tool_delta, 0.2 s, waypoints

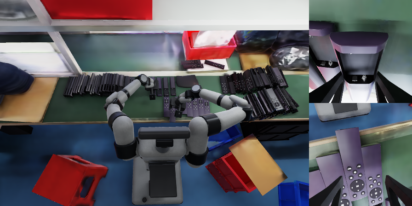R 144 1104 514, -28 95 -9, -95 -27 14, 57. L -2 1162 724, 8 95 32, -99 10 -4, 41. Camera 1194, 1 89 45, 100 -1 0

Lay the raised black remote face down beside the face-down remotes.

R500494511510495497501 L497502506493497505489
